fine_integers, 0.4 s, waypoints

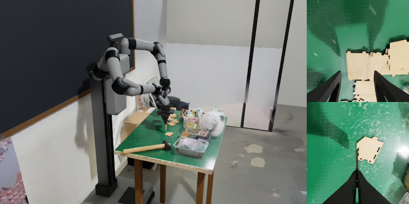R 385 -77 84, 1 -1 -100, 100 6 1, 2. L 294 183 36, 8 4 -100, 69 72 8, 45. Camera 873 -1652 832, -32 88 -34, 94 34 0
38476,-7749,8424,21479,22813,5,229,29397,18316,3602,11440,28577,1022,4452

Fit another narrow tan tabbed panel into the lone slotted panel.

38583,-7817,7640,21608,22697,-13,0,29360,18432,3605,11445,28597,1053,4588
